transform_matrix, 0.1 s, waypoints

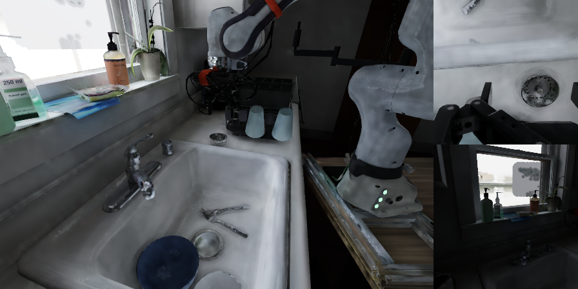R 446 -237 160, -2 -3 -100, 93 -38 -1, 88. Camera 457 510 433, 1 -88 -47, -100 -1 0
matrix: 0.378 0.926 -0.024 0.446 0.925 -0.379 -0.033 -0.237 -0.040 -0.010 -0.999 0.160; gripper: 0.088

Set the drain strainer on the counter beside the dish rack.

done
